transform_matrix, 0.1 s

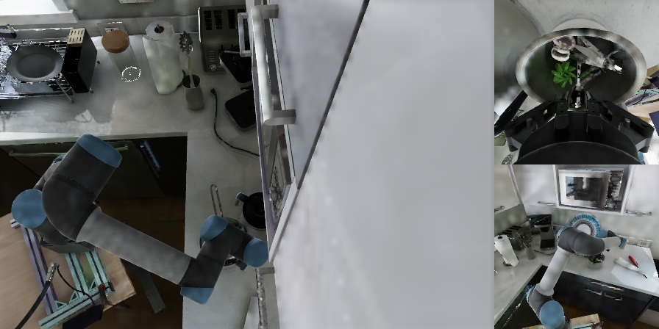R 607 -102 97, -42 42 -81, -69 -72 -2, 30. Camera 686 -410 1238, 3 45 -89, 100 -7 0
matrix: 0.588 -0.692 -0.419 0.607 -0.550 -0.722 0.420 -0.102 -0.593 -0.016 -0.805 0.097; gripper: 0.030

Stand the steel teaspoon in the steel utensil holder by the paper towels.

matrix: 0.563 -0.679 -0.470 0.592 -0.508 -0.734 0.451 -0.089 -0.652 -0.015 -0.758 0.137; gripper: 0.000
